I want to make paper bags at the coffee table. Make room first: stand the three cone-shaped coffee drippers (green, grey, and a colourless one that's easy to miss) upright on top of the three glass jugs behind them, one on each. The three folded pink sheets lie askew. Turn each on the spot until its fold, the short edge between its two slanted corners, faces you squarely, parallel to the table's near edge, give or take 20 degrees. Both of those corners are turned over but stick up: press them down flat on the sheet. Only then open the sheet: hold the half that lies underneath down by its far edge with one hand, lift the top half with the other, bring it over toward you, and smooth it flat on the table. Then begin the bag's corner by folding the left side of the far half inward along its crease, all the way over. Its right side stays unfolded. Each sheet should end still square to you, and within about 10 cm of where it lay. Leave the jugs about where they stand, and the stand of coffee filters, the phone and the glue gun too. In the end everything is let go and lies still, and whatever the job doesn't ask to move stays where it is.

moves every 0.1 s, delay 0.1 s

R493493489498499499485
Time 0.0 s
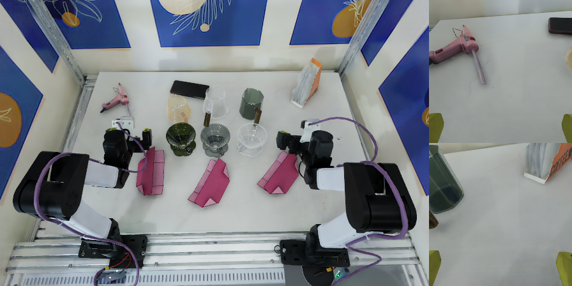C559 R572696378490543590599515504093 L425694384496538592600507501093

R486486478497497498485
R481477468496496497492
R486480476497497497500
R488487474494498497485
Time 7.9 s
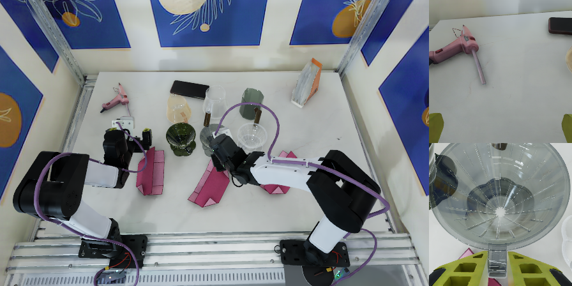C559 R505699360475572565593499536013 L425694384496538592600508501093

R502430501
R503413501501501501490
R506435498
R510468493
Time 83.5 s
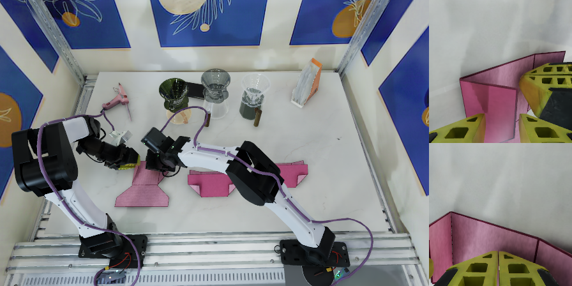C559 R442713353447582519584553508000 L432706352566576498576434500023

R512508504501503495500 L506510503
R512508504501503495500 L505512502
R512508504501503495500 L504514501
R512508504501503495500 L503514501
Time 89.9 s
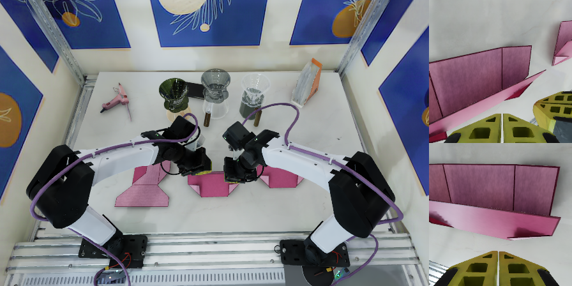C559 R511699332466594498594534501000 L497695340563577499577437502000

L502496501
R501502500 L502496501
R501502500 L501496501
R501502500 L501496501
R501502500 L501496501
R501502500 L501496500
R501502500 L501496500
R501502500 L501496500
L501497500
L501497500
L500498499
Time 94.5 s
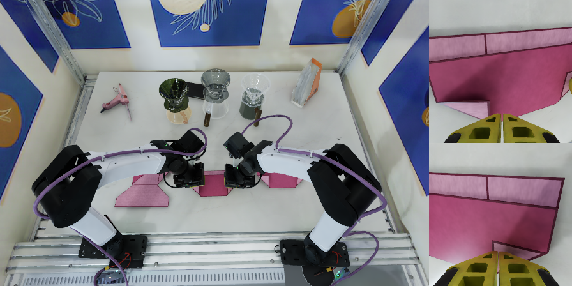C559 R512713333465594499594535502000 L488708333539592500592461502000

R508507490 L484508490499499505500
R510506487 L489486492500499504500
R510506486 L491483494500499504500
R512490484497499499500 L492475496498499503500
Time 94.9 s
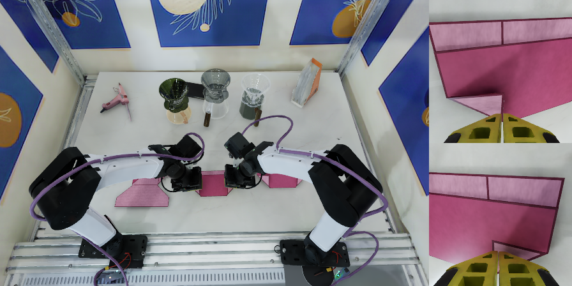C559 R512713333464593500593536502000 L486708331538592500592462501000

R513473483495499499500 L491473497495499503500
R511459485494498500500 L491475498492500503500
R504447492494498502500 L492478500490501502500
R498457495495497504500 L491490497490501503500
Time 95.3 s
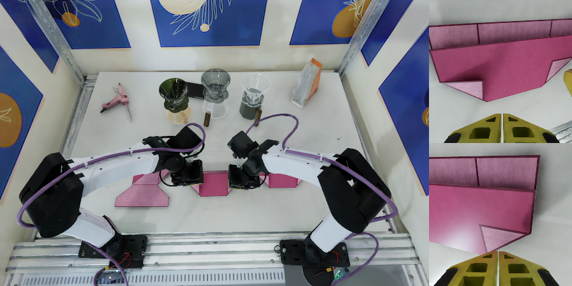C559 R515707331467594497594533500000 L488697332540591501591460501000

R496468494492497503500 L491497498486502502500
R496477491488496502500 L492502499483503502500
R490480498482495502500 L495504507480504500500
R484486505477495503500 L498507510478505499500
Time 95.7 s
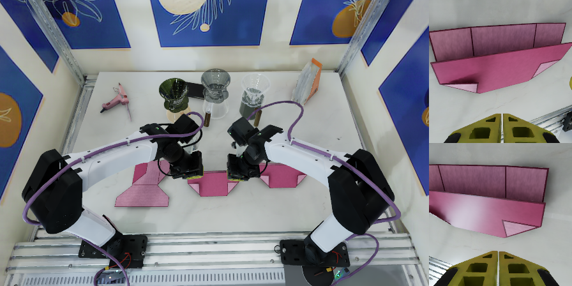C559 R513697334464593493593536500000 L489691335543590494590457504000

R484494507476494502500 L498511509478506499500
R487497503477494502500 L497513506480506499500
R490496498480495502500 L496513502482506499500
R494495491485496502500 L494511496485505500500
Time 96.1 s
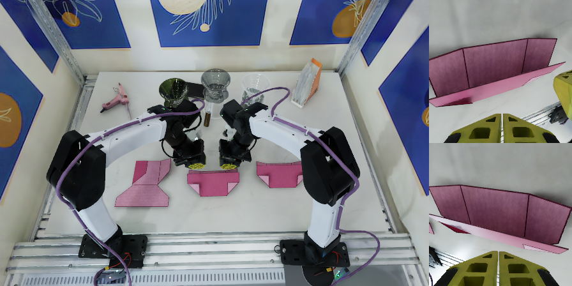C559 R506697343464590478593537497000 L491692343545587481589455507000

R498497489488497502500 L493513495488503501500
R499500490490498501500 L492516494489502501500
R498502494491498501500 L492517496490502502500
R498503496492499502500 L492518498490501502500
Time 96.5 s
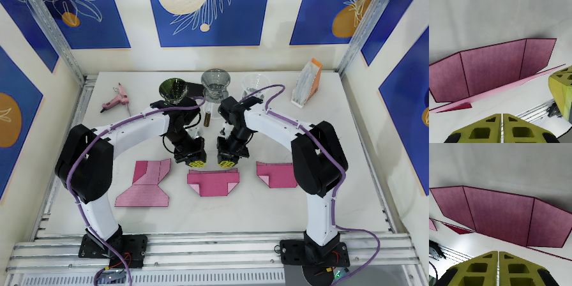C559 R505697345464589471593537497000 L491693344546585476588454507000

R498502495492499502500 L493517499491501502500
R498501495493499502500 L493516498491501501500
R496501496493499502500 L493517498491501501500
R497500494493499502500 L493515498492501502500
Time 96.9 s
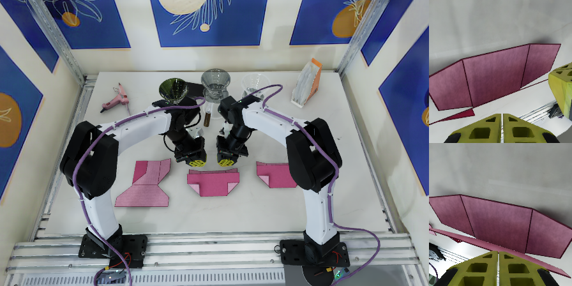C559 R505700347464588469593537497000 L491695345546585474588454507000

R498498492493499502500 L493514497492501502500
R499497490494499501500 L493512496492500502500
R499496490494499501500 L492512494492500502500
R498496490494500501500 L492512494492500502500
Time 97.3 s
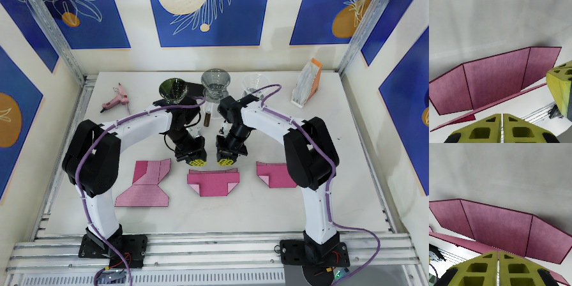C559 R505701347464588469593537497000 L491695346546585474588454507000

R498496490494500501500 L492512494492500502500
R499497491495500501500 L493510494493500502500
R499498493496500501500 L495506494495500501500
R499499495 L498502495
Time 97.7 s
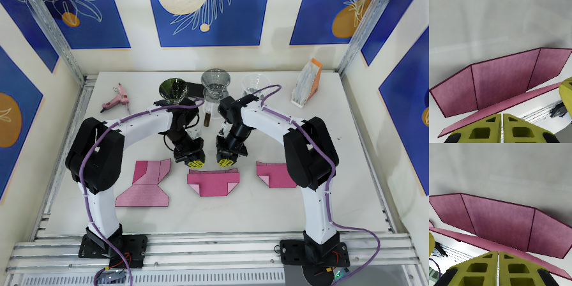C559 R505700346464586465593537495000 L489698346545584470589455509000

R499500498 L499501497
L499501498
L498502499
L499502499
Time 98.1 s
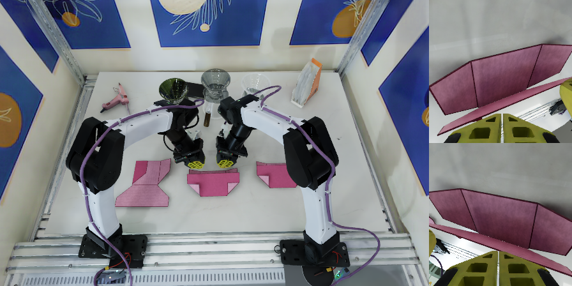C559 R505699345463586464592538494000 L489698345546583469589455510000

L499502499
L499502499
L499502499
L499502499
L499502499
L499502499
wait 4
R492497505505501504500 L497497500505499502500
R483494510510503508500 L494494499510498504500
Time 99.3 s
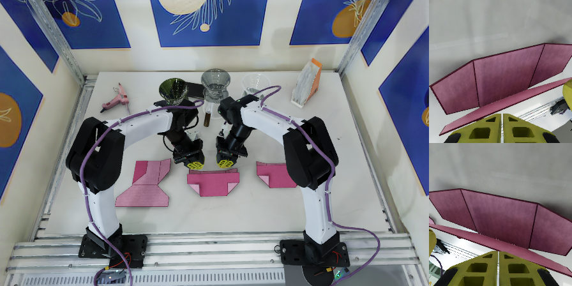C559 R505699345463586464592538494000 L489699344545583468589456510000

R482492508515505512500 L493492496515497506500
R483487502517506515500 L496485498521497506500
R483478499520507518500 L500484497524497505500
R480471504523508520500 L502488496524496505500
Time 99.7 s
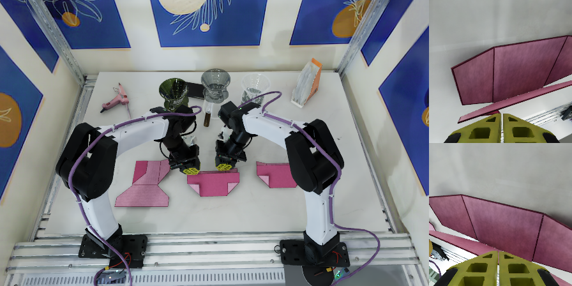C559 R503702343457586471590543495000 L485699340540588473592461509000

R480473504523508521500 L502493495524495505500
R480476503523508521500 L503494496525494505500
R484494504517507517500 L506497502521494502500
R487508507513505513500 L508501508517495500500
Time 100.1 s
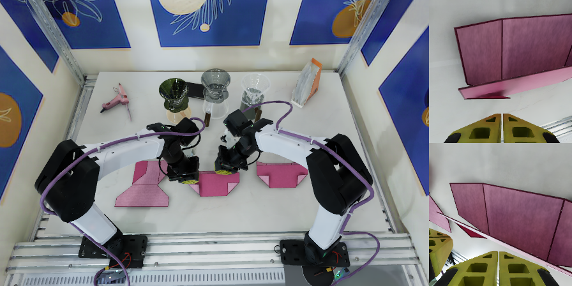C559 R501699339445582487583555499000 L484700331533593486594467503000

R489517513510504510500 L509504515513495498500
R490520514508503508500 L508505515511496498500
R491524514507502506500 L510505515510497497500
R493529512505502505500 L511506515509498497500
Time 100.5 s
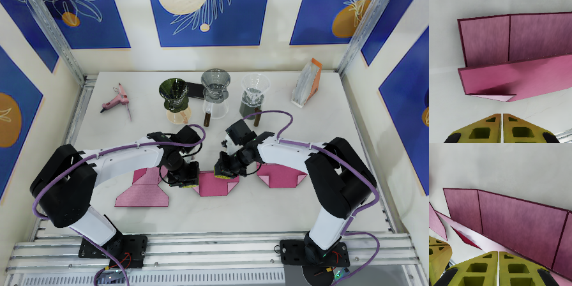C559 R500706340440580493580560500000 L483704331532594492595468504000

R497524508505502504500 L512513515508498498500
R499518504504502504500 L513521515508498498500
R499508503504502504500 L508524510508498499500
R500505503503502502500 L503523506508498498500
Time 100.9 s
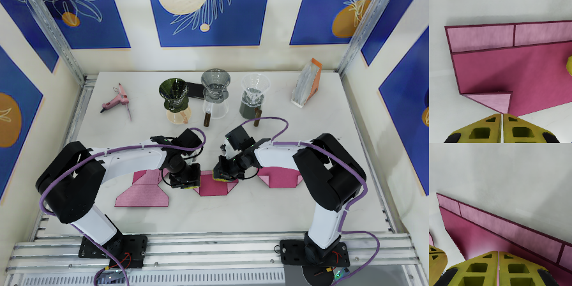C559 R499713340438578494578562502000 L484710332532594492595468504000

R504505500502502501500 L505511508508498497500
R506505497 L506507509508499498500
R507491496 L505507509507499499500
R510477494501503499500 L504508508506498500500
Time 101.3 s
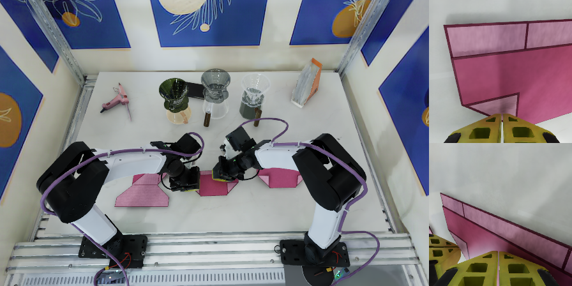C559 R498713340436577495577564503000 L484712331534594494594466504000

R511464492501503499500 L500507504506498500500
R510454494502503500500 L496506499506498501500
R510461497499501497500 L493491496504499501500
R510472500495500493500 L493476495502499502500
